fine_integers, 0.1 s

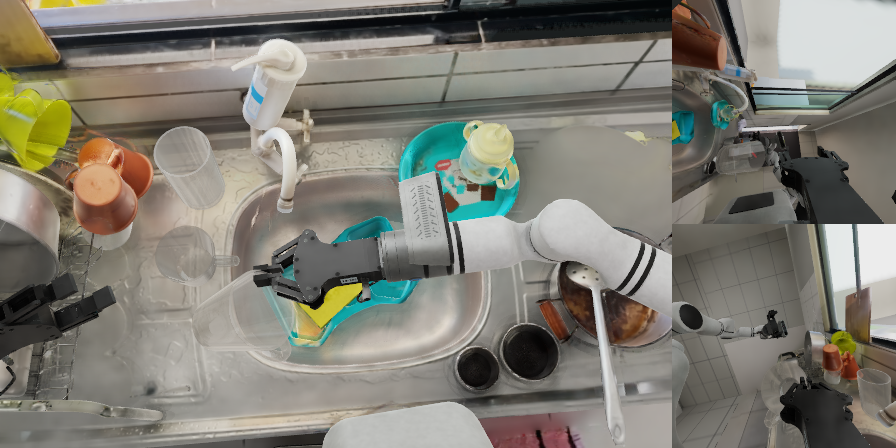R 286 127 274, -2 99 -17, 98 -1 -21, 7. L 251 281 389, 36 -92 16, -6 15 99, 62. Camera 107 58 928, 34 -3 -94, -8 -100 0
28606,12680,27445,-14232,-11718,-9595,660,25082,28110,38946,13951,2574,3068,6196

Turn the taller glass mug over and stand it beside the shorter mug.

28743,13238,26142,-15787,-12527,-9054,0,25072,28114,38795,13991,2609,3023,6200
